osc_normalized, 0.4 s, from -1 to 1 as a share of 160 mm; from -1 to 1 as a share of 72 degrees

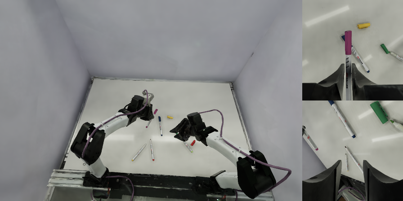R 260 -88 95, 41 47 -78, -46 -63 -62, 37. L 363 52 104, 51 -56 -65, -44 -82 36, 9. Camera -118 25 978, 57 4 -82, 5 -100 -1

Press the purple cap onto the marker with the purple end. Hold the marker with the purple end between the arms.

[0.005, -0.353, -0.148, -0.204, 0.193, -0.015, 0.14, 0.010, -0.001, -0.215, 0.177, -0.034, 0.143, 1.00]
